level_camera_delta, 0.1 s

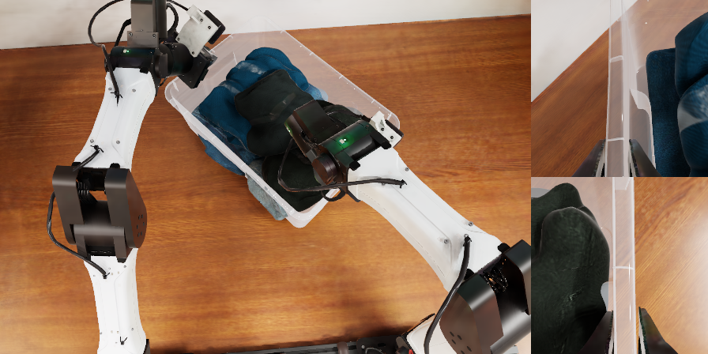R 171 742 300, 38 85 36, 70 -1 -71, 13. L -114 751 546, 49 68 55, 71 6 -70, 15. Camera 903, 0 94 35, 100 0 0

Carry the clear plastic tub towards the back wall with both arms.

R516494535500480499487 L479486485498481497485
